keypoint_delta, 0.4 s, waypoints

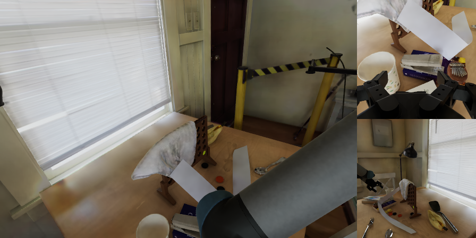R -27 445 205, -2 55 83, 99 11 -5, 85. Camera 581, -5 48 88, 100 10 0

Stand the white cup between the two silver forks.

R431544449481480503491456533
